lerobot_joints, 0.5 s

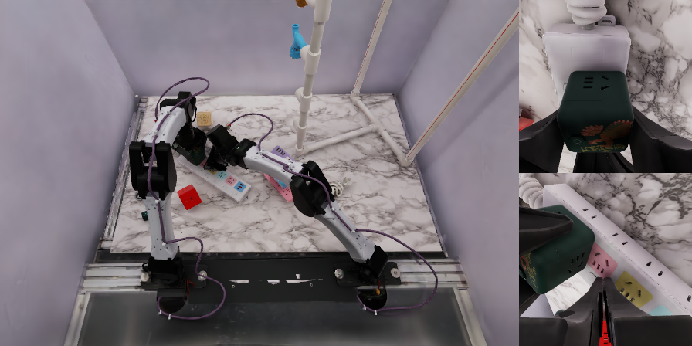R joints 51 150 132 -30 -1 66, 388 224 45, 42 54 -73, -12 -77 -63, 0. L joints -4 126 108 -67 -7 -59, 428 270 63, 8 13 -99, 83 -56 -1, 58. Camera -168 40 952, 50 -1 -87, -1 -100 0
{"right_j1.pos": 50.8, "right_j2.pos": 149.7, "right_j3.pos": 132.2, "right_j4.pos": -29.7, "right_j5.pos": -0.6, "right_j6.pos": 66.0, "right_grip.pos": 0, "left_j1.pos": -3.9, "left_j2.pos": 126.1, "left_j3.pos": 107.7, "left_j4.pos": -67.1, "left_j5.pos": -7.1, "left_j6.pos": -59.5, "left_grip.pos": 66}

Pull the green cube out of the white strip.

{"right_j1.pos": 50.7, "right_j2.pos": 150.6, "right_j3.pos": 130.9, "right_j4.pos": -29.8, "right_j5.pos": -0.5, "right_j6.pos": 65.4, "right_grip.pos": 0, "left_j1.pos": -5.1, "left_j2.pos": 124.3, "left_j3.pos": 119.4, "left_j4.pos": -79.1, "left_j5.pos": -10.5, "left_j6.pos": -60.7, "left_grip.pos": 19}
